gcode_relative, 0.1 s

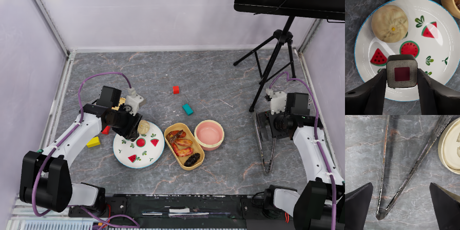R 254 -330 99, 50 5 -87, 22 -97 7, 84. L 262 194 88, 31 -40 -86, -63 -77 13, 41. Camera -169 7 969, 49 3 -87, 1 -100 -3

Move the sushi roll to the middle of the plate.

T2 G91 G1 X0.2 Y-0.1 Z-4.2 A0.0 B-0.1 C0.0 S0.0
